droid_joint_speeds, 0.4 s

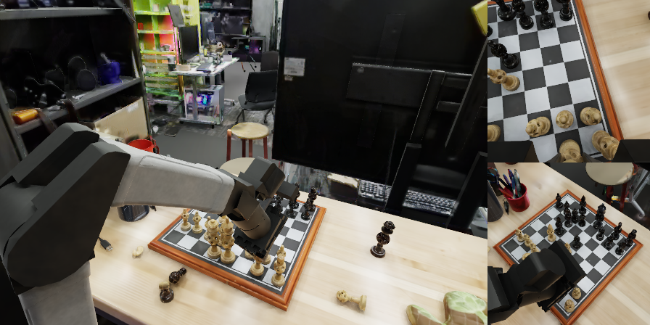R joints -19 95 62 -22 -3 -4, 364 -119 79, 56 -13 -82, -24 -97 -1, 23. Camera -73 -256 566, 81 33 -49, 39 -92 3

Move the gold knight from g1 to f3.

[0.12, 0.07, 0.66, -0.62, 0.07, 0.10, 0.78]
